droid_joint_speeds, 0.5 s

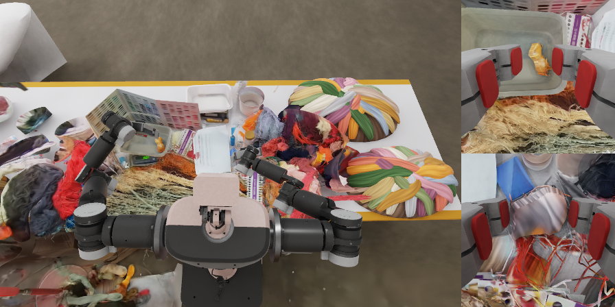R joints -55 119 -148 32 -1 -60 -129, 548 -101 27, 36 7 -93, 19 -98 0, 89. L joints -134 -69 128 -94 -35 94 -31, 576 392 224, 38 -10 -92, -17 -98 4, 46. Camera -170 -33 1473, 46 0 -89, 2 -100 1

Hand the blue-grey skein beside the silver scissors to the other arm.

[0.02, 0.02, 0.00, -0.07, 0.01, 0.05, 0.00, 0.16, 0.00, 0.00, 0.00, 0.00, 0.00, 0.00, 0.00, 0.57]
